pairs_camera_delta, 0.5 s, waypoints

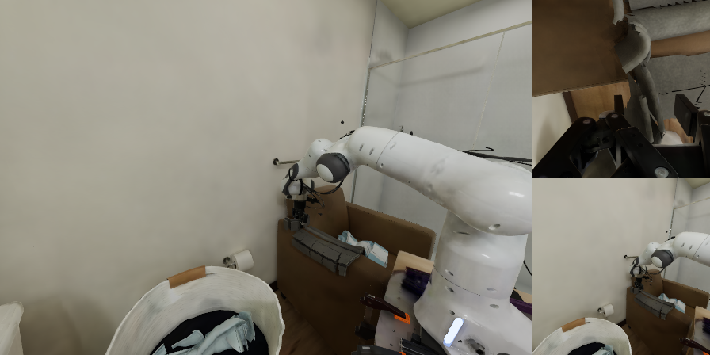R 208 299 1098, 2 99 17, 43 14 -89, 52. Camera 446, 1 -97 -22

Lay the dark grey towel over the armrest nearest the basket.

position x=+2 y=-3 z=+1 rotation rx=+0.5 ry=-0.9 rz=-0.1 grip=-1
